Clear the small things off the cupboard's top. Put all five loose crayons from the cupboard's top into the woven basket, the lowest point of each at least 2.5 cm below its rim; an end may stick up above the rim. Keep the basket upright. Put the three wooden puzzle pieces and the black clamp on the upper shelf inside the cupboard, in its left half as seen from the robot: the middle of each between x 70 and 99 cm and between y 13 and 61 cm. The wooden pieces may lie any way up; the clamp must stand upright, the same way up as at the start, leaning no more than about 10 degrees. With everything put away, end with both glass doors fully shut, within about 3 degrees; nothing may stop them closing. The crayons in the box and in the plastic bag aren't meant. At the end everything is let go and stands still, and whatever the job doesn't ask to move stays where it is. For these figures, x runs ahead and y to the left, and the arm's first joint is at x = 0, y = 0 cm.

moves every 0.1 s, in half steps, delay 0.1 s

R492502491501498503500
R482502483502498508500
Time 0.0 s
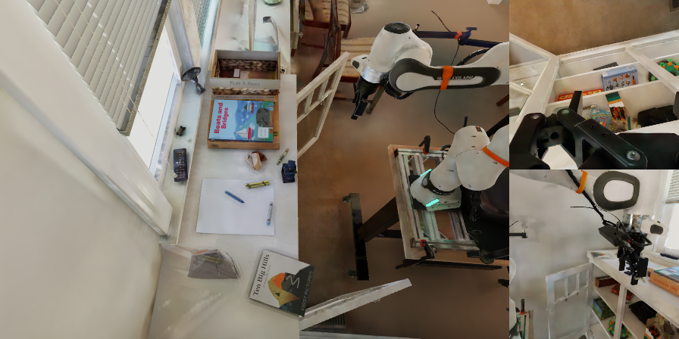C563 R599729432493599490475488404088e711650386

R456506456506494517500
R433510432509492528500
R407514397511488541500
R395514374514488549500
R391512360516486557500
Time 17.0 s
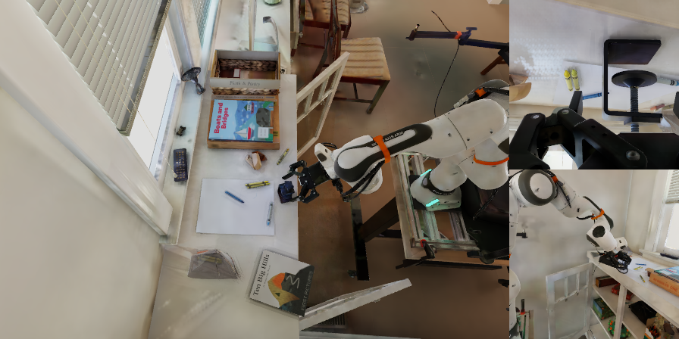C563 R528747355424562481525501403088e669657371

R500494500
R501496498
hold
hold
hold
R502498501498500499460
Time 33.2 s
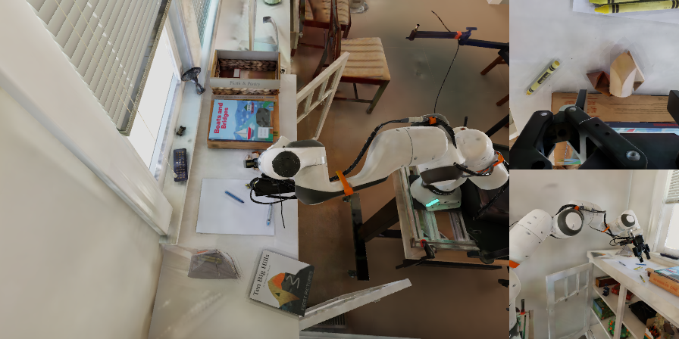C563 R506740381483586548402490485079e636687364

hold
hold
R501496498
R501496498
R501496498
R497504501499496502471
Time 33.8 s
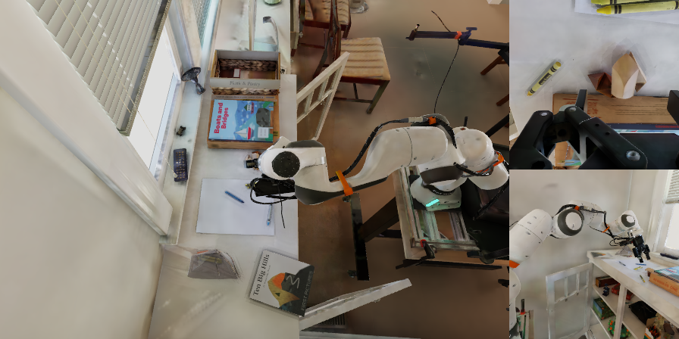C563 R506740381484586548402490485079e637687364

R493514505499492502471
R486530513499488502473
R482542520500484500483
R483546522500488500493
R483544525499492502500
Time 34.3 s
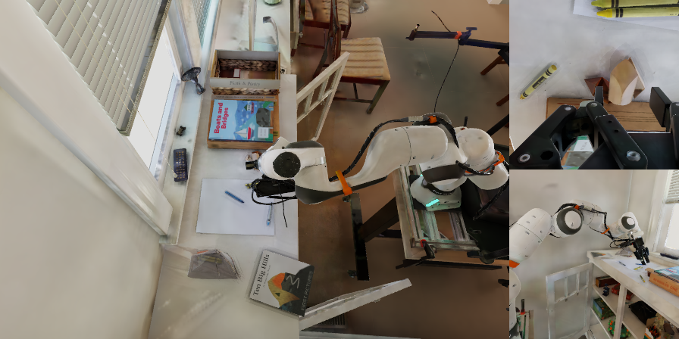C563 R505745382481586547403491479050e637686364

R485538526
R483534525
R485526522
R485522519
R485516514
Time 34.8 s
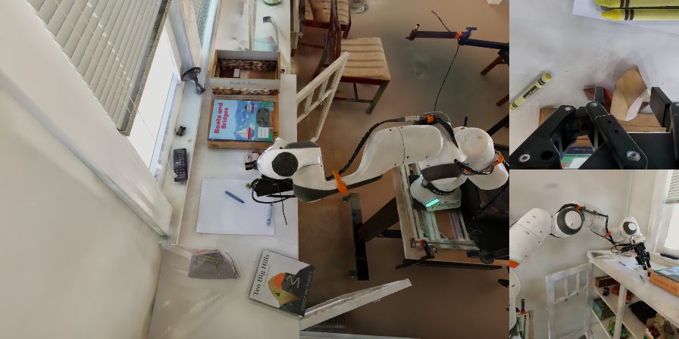C563 R504751386481586547403491478050e637686365

R484512512
R483508509
R483506509
R484504507
R484504507
R484504507
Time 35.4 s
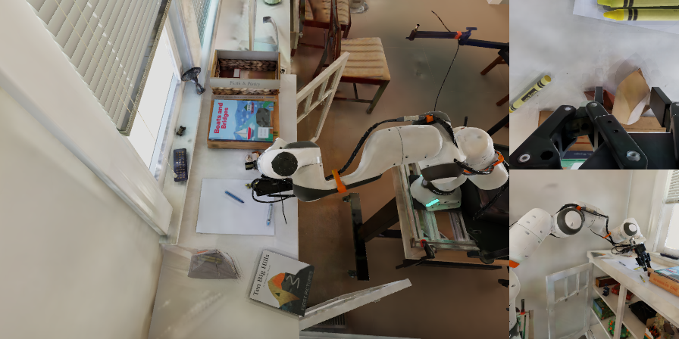C563 R504752386481586547403490477050e637686365

R486506508
R488506505
R492506502
R494502499
R495498497
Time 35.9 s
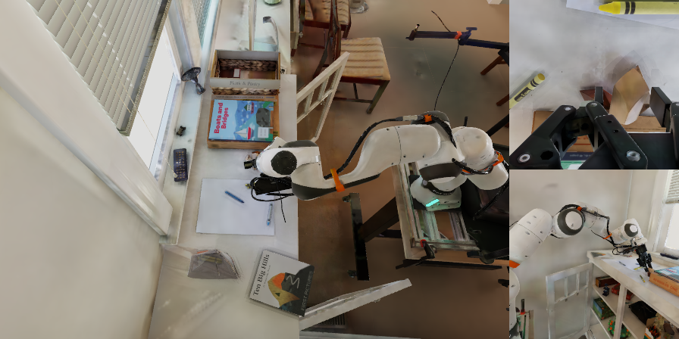C563 R503753387480586546403490477050e636686366

R496496495
R497496498
hold
hold
hold
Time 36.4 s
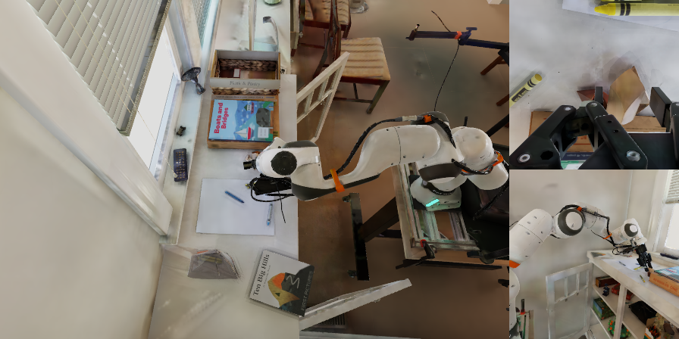C563 R502752387479586546403489477050e636687366

hold
hold
hold
R504500498499500497460
R504500498499500497460
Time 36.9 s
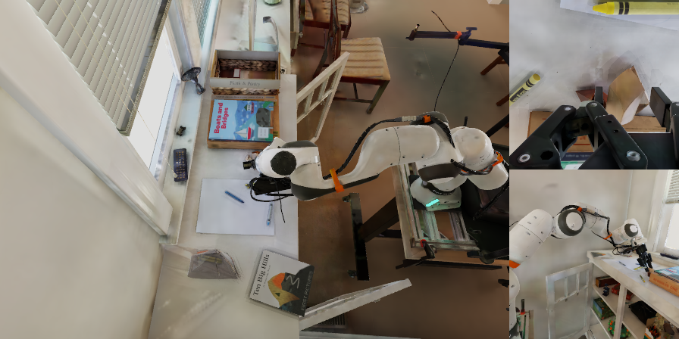C563 R502752387479586546403489477048e636687366

R503500499499500497460
R504500500499500497463
R504502500498502499468
R503502499498502499468
R503502499500500500468
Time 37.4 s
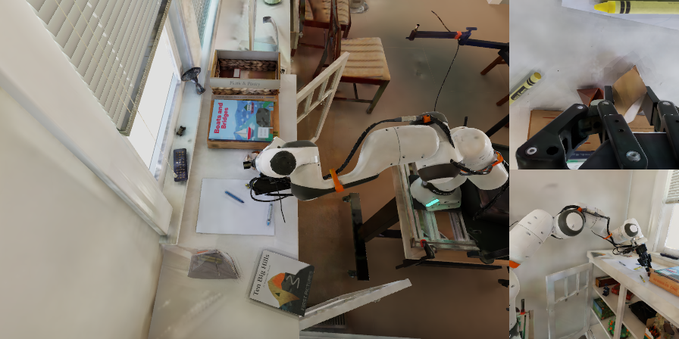C563 R502752387480586546403490477033e636687366

R501500498
hold
R502490497
R502478497
R519450488497496498490
R537426480496492495490
R586432462488478489490
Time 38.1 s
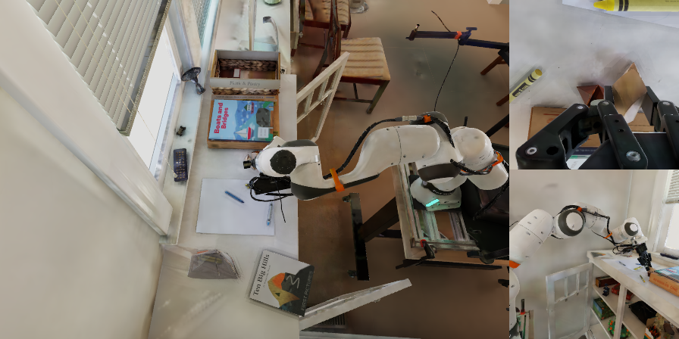C563 R502749386480586546404490475032e638684366

R632446446482464483490
R675468434477456476490
R701484430473450475490
R713496428470446476490
R717504430470446476490
